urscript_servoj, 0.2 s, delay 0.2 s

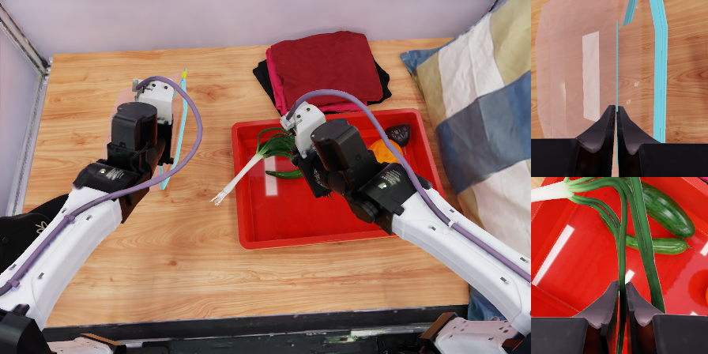R joints 37 85 66 -26 5 -2, 329 -83 166, 62 35 -70, 56 -82 9, 5. L joints -19 86 62 -11 -14 1, 416 207 166, 82 -3 -57, -14 -98 -16, 1. Camera 11 17 866, 40 -2 -92, -5 -100 0
servoj([0.6377, 1.4789, 1.1581, -0.4596, 0.0840, -0.0320]) # right
rq_move(240) # right
servoj([-0.3279, 1.5086, 1.0751, -0.1924, -0.2393, 0.0203]) # left
rq_move(251) # left

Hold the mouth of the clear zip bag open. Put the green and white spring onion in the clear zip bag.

servoj([0.7168, 1.5330, 1.3482, -0.5678, 0.3423, 0.0971]) # right
rq_move(255) # right
servoj([-0.3872, 1.4400, 1.0062, -0.2197, -0.1478, -0.0049]) # left
rq_move(255) # left
